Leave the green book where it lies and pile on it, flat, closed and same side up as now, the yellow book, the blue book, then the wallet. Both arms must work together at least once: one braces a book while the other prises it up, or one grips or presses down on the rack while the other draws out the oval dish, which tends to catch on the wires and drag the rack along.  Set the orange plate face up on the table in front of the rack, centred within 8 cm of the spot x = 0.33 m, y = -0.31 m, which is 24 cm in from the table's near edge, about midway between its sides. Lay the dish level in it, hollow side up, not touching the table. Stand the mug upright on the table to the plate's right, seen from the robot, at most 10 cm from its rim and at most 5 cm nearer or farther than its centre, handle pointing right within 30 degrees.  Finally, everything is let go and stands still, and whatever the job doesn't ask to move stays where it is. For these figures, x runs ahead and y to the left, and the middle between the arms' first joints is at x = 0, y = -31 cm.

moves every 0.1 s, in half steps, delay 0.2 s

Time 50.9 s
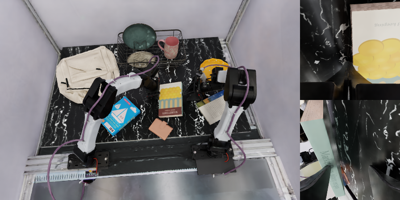C561 R542725379415552513551586494057 L506732382542588519591459488000

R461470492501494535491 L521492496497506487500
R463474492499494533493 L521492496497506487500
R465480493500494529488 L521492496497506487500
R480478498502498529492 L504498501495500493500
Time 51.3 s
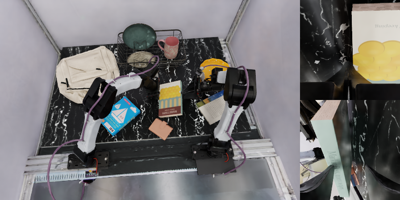C561 R536720379408537512537593497045 L508731382545587519589457486000

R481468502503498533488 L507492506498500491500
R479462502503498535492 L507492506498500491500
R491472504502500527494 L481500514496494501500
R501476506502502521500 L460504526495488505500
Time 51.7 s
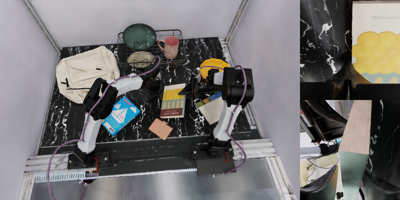C561 R533719378405528510528596498033 L512730380550585518586452483000

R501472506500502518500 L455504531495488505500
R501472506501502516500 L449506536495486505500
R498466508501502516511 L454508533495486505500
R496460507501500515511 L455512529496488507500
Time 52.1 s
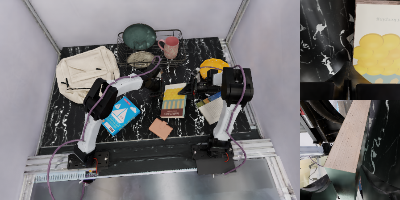C561 R532719378404526511526596499033 L512730381551584518586452483000

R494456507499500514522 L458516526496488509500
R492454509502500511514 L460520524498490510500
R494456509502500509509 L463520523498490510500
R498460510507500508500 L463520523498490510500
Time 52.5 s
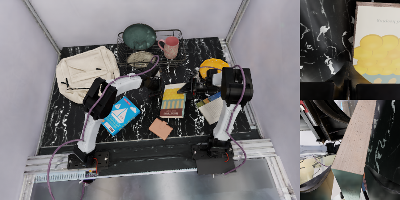C561 R531718379403523510523597497051 L511729382552584518586450485000

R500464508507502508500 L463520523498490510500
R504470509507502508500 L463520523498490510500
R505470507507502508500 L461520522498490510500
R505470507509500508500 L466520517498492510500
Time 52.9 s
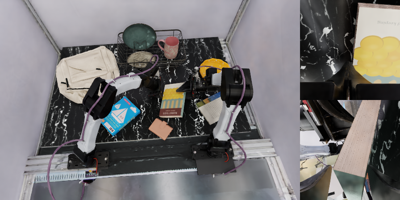C561 R530716379403523510523597495056 L510729383552584518586450485000

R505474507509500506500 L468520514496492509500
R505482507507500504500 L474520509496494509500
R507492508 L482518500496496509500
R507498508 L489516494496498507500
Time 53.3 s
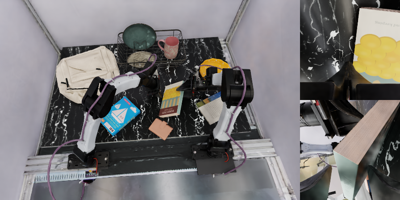C561 R530713379402520510519598497056 L508729385551584520586451487000

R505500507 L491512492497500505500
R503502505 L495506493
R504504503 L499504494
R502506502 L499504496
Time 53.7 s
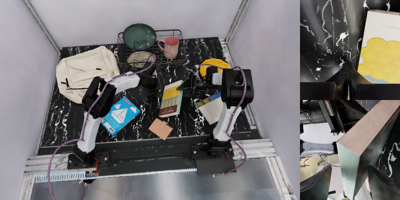C561 R530712379402519510519598498056 L507731385548585520588453489000

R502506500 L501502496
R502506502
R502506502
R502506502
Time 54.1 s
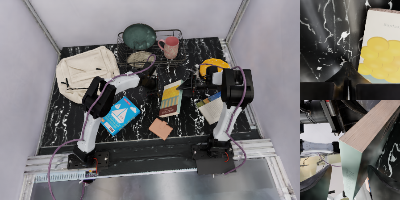C561 R530712379402519510519598499056 L506731385548586519588453489000

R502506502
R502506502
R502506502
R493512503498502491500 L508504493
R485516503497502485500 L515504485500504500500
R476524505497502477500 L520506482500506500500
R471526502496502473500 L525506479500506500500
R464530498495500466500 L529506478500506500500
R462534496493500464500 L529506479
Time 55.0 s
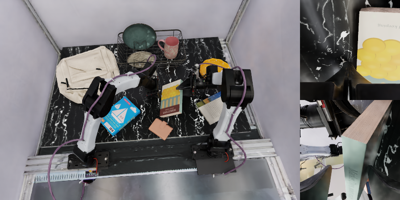C561 R529713381404524511524597499056 L507732384548586519588453489000

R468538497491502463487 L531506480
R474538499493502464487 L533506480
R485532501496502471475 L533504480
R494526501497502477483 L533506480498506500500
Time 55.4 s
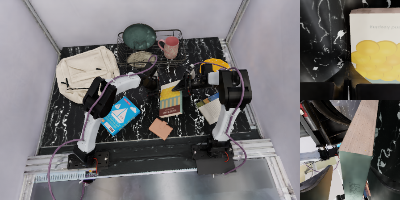C561 R525718381408539510538592496049 L507732384547586519588454488000

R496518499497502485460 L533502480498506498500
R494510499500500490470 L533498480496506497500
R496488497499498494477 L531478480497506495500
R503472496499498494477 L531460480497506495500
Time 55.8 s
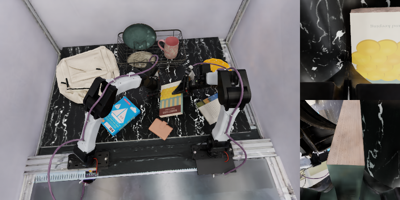C561 R526722381413548510548588494024 L508732384546586520589455488000

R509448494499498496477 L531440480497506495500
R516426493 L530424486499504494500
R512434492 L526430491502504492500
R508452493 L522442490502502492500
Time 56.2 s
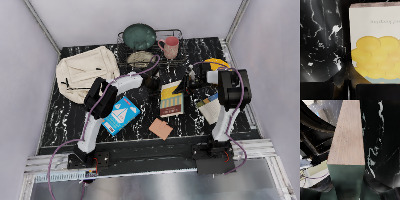C561 R527720381414551509550586493024 L509730382545588517589457488000

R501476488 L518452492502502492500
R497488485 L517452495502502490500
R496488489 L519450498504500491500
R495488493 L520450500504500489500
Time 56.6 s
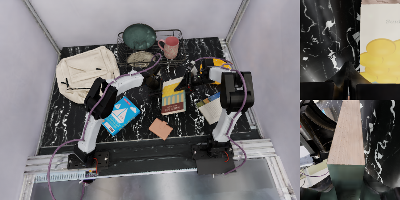C561 R528714381415551510551586495024 L509728381544588516590458487000

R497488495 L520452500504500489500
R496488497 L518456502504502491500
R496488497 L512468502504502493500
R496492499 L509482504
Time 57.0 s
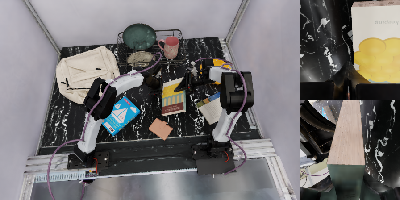C561 R528714380415551509551586493023 L510725381546587516589456487000

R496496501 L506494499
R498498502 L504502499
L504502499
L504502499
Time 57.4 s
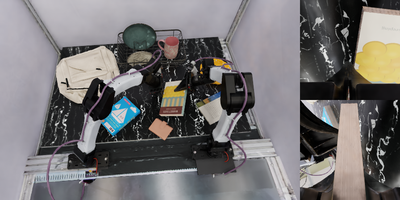C561 R528713380415551509551586494023 L511722382547586518588455486000

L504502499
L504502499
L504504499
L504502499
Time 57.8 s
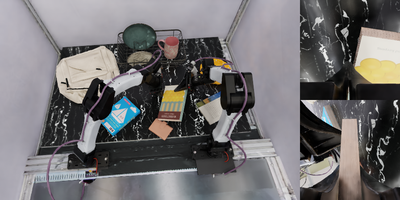C561 R528713380415551509551586494023 L511722382547586518588455486000

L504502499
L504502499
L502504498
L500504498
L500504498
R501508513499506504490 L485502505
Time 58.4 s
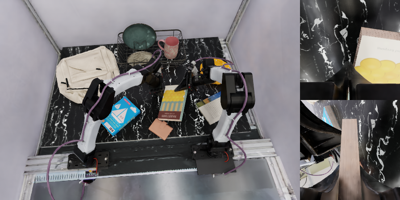C561 R529713380415551509551586494023 L512722382548586518588454486000

R505516524497510505490 L469500512
R509522533494516507490 L457498518
R511532535490518508490 L447498518499504504500
R517538536488522508490 L449500518505508507500
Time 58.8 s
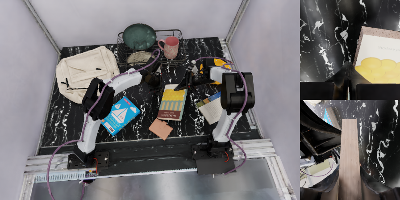C561 R528713382414549511549587495023 L511722383550585517586452486000

R520542533487522505490 L453502519509512508500
R519546526487520503490 L457506518511516508500
R515550517485518503490 L459508520511516508500
R511554504485514501490 L459510520511518508500
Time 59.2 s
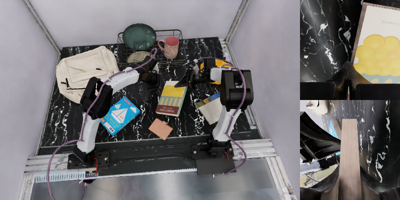C561 R529715389412545517544589491023 L509721384553583516584449481000

R511558496486512499490 L461512522511518508500
R510556490488510498490 L463514523510514510500
R511554488489508496490 L462516525510510512500
R511546486487508495490 L464516525508504512500
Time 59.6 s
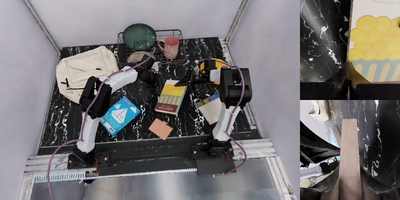C561 R530719392412543521541590489023 L507720385557581513580448470000

R511542486487506495490 L466516524505500513500
R514534482485506493506 L468516524505496513500
R516530481484506490500 L468518524503496513500
R521524478482506486516 L468518524503494513500
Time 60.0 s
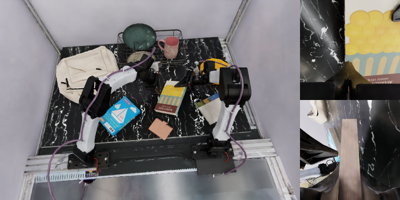C561 R530721392412542521541591489023 L507720385558580512578448465000

R523520476481506482516 L469518522501494513500
R529518478482506480521 L473522513499494514500
R537514481489506475510 L479526502497496514500
R543514480492506472512 L489524494496498509500
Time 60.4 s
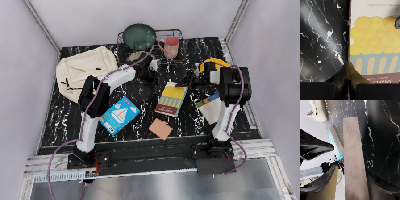C561 R531721390412544519541590482041 L504719389557580516579451464000

R549516480494504470506 L493518492496498507500
R556522479494504468507 L499508494
R558530477495504466500 L501504494
R561538472495502466500 L503502496
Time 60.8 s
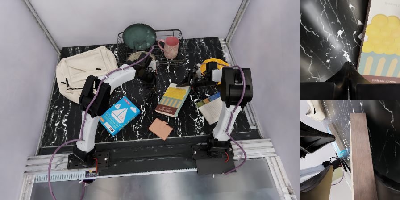C561 R534720388414547518543588478053 L502722389553583515582454466000

R563540470495502466500 L503500496
R568536469496500469500
R571530466498500471500
R569510463498498473500
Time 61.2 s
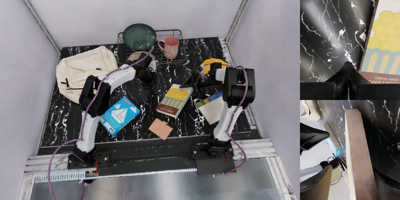C561 R539721386416551518546585475055 L502722389553584515582455466000

R564494460498498473500 L502502498
R547490453499500473491 L507508495
R534494444501502474491 L511514494
R515516430502506472478 L514520493
